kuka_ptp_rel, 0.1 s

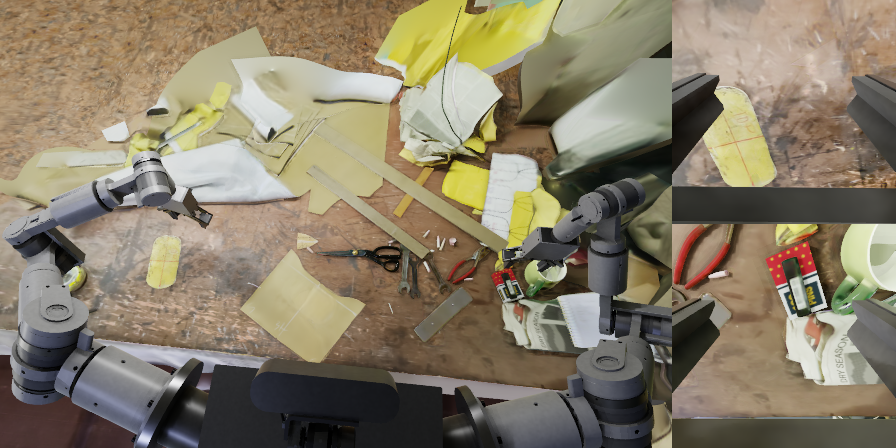R joints 129 -51 -82 -100 52 138 28, 395 -483 168, 1 -1 -100, 0 -100 1, 74. L joints 42 47 -45 -105 -63 100 -52, 456 436 125, 8 3 -100, -20 -98 -4, 74. Camera -42 -5 1257, 42 2 -91, 10 -100 2

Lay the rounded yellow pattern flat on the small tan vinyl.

L: PTP_REL {A1 -1.01, A2 -2.92, A3 5.32, A4 0.72, A5 -1.95, A6 -5.36, A7 -0.42}
